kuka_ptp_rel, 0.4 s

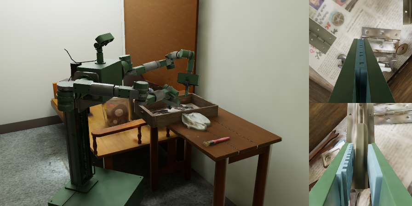R joints -6 108 -5 -62 108 40 -10, 369 282 66, -11 74 -66, 97 -8 -24, 14. L joints -10 37 -6 -101 -111 92 46, 455 389 119, -4 -28 -96, -99 11 1, 0. Camera 944 -1614 804, -32 88 -34, 94 34 0

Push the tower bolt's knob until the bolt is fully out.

R: PTP_REL {A1 5.88, A2 3.67, A3 -4.51, A4 3.34, A5 -7.18, A6 4.27, A7 4.34}
R: GRIP(0.0)
